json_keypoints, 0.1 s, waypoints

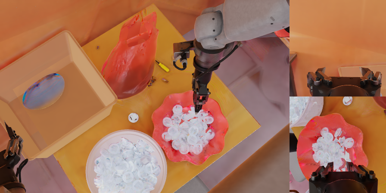R 301 -304 87, -30 28 -91, 73 -56 -41, 32. L 542 199 271, 96 -14 -25, -14 -99 2, 88. Camera 125 36 1138, 27 -21 -94, -62 -78 0
{"right": {"points": [336.3, -337.8, 197.0, 282.1, -289.6, 98.0, 319.7, -318.4, 76.9]}, "left": {"points": [427.2, 216.5, 301.0, 534.3, 146.0, 271.7, 549.7, 252.7, 269.5]}}

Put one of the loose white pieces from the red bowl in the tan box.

{"right": {"points": [334.2, -336.8, 201.8, 283.5, -291.0, 101.0, 313.6, -314.1, 84.0]}}
